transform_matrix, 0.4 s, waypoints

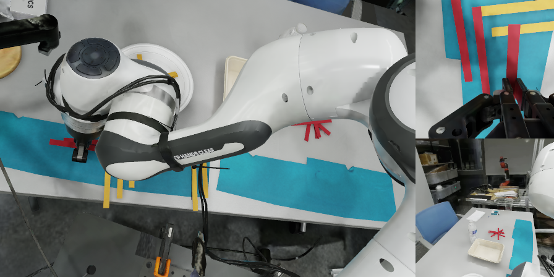R 331 351 71, -1 2 -100, -97 -24 0, 11. Camera 53 246 865, 45 -17 -88, 27 -91 31
matrix: 0.244 -0.970 -0.010 0.331 -0.970 -0.244 0.019 0.351 -0.020 0.005 -1.000 0.071; gripper: 0.011

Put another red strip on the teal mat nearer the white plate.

matrix: 0.327 -0.945 -0.001 0.335 -0.945 -0.327 -0.001 0.355 0.001 0.002 -1.000 0.038; gripper: 0.000
